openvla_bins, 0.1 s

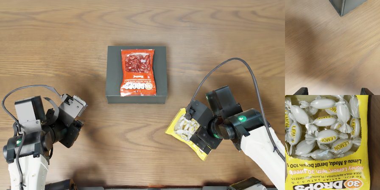R 191 108 832, -16 17 97, 63 -74 24, 89. L -194 74 794, 31 -18 93, 82 54 -17, 39. Camera 903, 2 -33 -95

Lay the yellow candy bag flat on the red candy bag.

128 128 128 128 128 128 254 128 128 128 128 128 128 114
